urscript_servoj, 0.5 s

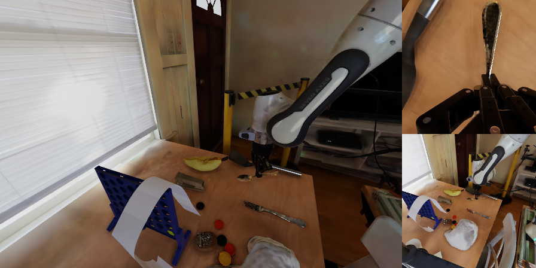R joints -17 20 3 -133 -2 152 -50, 499 -124 56, -3 1 -100, -60 80 3, 7. Camera 471 432 532, 41 -78 -47, -89 -44 -5
servoj([-0.2989, 0.3478, 0.0485, -2.3197, -0.0267, 2.6505, -0.8756])
rq_move(235)

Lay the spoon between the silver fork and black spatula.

servoj([-0.1779, 0.2704, -0.0753, -2.5301, 0.0231, 2.8090, -0.2587])
rq_move(254)
